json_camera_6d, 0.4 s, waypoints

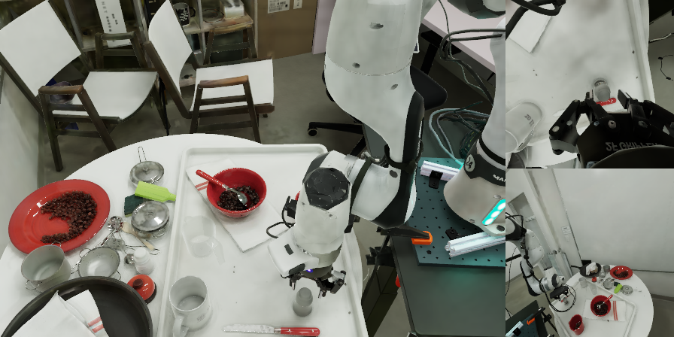R 118 259 852, 1 69 72, 94 24 -24, 52. Camera 875, 0 -70 -71
{"arm": {"position": [0.118, 0.259, 0.852], "rotation": [0.342, -0.681, 0.647, 0.940, 0.241, -0.243], "gripper": 0.052}}

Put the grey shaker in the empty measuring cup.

{"arm": {"position": [0.116, 0.265, 0.857], "rotation": [0.333, -0.676, 0.657, 0.943, 0.238, -0.234], "gripper": 0.052}}
